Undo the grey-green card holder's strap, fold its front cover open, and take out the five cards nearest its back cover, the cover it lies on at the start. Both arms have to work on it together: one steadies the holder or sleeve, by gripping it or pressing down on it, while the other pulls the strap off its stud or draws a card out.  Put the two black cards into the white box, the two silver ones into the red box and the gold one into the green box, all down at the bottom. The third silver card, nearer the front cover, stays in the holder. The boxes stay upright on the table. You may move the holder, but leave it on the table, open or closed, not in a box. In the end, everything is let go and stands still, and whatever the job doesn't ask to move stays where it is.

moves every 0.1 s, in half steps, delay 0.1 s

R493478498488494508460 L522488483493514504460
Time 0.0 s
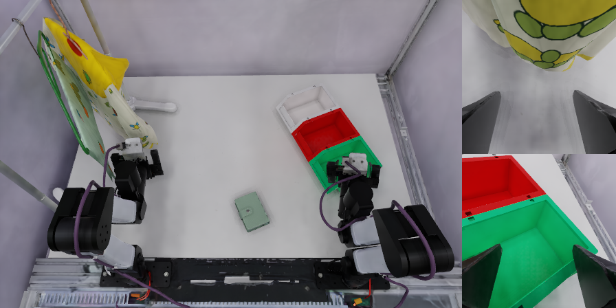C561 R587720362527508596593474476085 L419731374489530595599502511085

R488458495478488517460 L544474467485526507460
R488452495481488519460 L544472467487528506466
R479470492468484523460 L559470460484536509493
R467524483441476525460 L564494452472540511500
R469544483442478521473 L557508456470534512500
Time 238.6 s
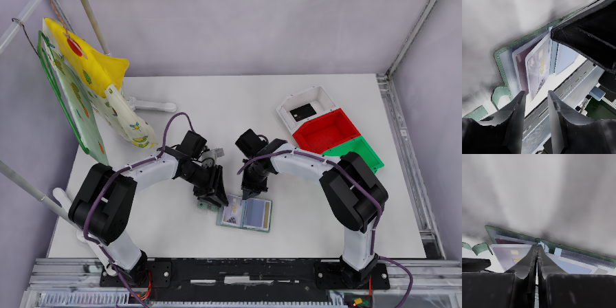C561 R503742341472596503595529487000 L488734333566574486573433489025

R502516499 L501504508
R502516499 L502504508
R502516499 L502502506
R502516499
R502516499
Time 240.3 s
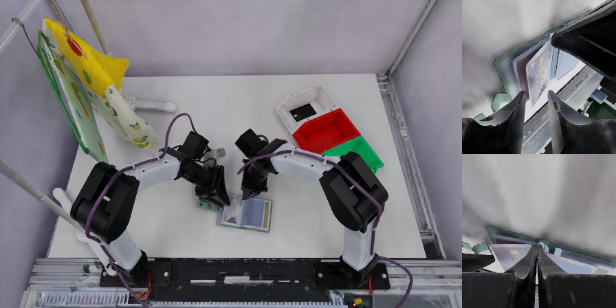C561 R503742341472596503595529487000 L489736333565575487574433488025

R502516499 L509512501
R502516499 L509512501
R502516499 L509512503
R502516499 L507508502
R502514499 L503504503
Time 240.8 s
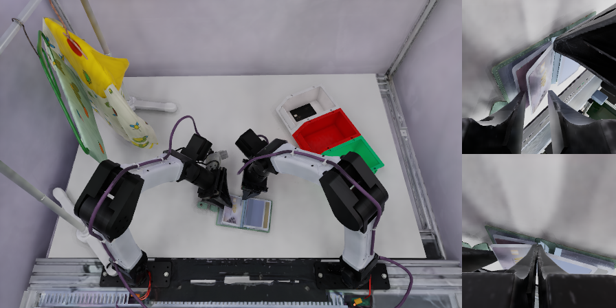C561 R503742341472596503595529487000 L490738333565575487574434488025

R502516499 L507498502
R502516499 L511496501
R503516501 L508496499
R503516501 L509494501
R502516499 L507494502
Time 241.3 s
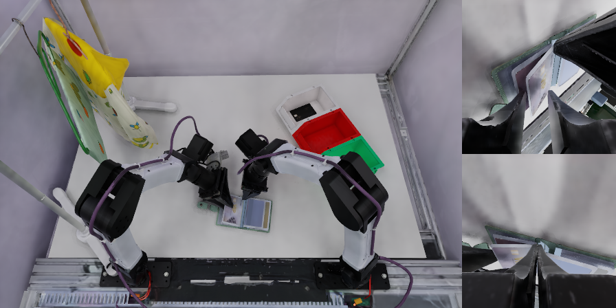C561 R503742341471596503595529487000 L491738333565575487574434489025

R502516499 L507494502
R502516499 L507494502
R502516499 L507494502
R502516499 L507494502
R502516499 L507494502
R502516499 L505494503
R502516499 L505494503
R502516499 L503494503
R502516499 L503494503
R503514501 L503494503
R506500500 L503494503
R510486499 L503494503
R514470498 L503494503
R518456498 L503494503
R542444487 L509484501500500494524
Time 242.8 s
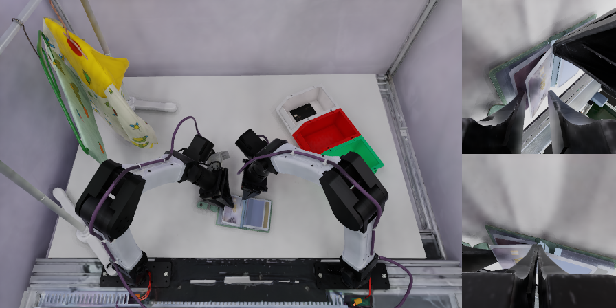C561 R503742341472596503595529487000 L491738333565575487574434489025

R564430475 L515476501499500492524
R571422473503498503500 L519470500499500492518
R580420468503498510500 L521468500
R581430465504496513500 L523462499
R578440460501494516500 L520458498
